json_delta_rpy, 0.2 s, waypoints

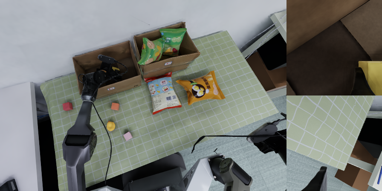R 139 -455 254, 49 -50 -71, 45 -56 70, 99. L 605 71 41, 46 -37 -81, -56 -82 6, 33. Camera 236 3 763, 25 -7 -97, -26 -97 0

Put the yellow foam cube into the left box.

{"right": {"position": {"x": -0.1, "y": 0.1, "z": 0.2}, "rotation": {"roll": -0.1, "pitch": 0.0, "yaw": 0.0}, "grip": 1.00}, "left": {"position": {"x": 4.7, "y": 1.1, "z": -9.6}, "rotation": {"roll": -0.2, "pitch": -0.4, "yaw": 0.7}, "grip": 0.29}}
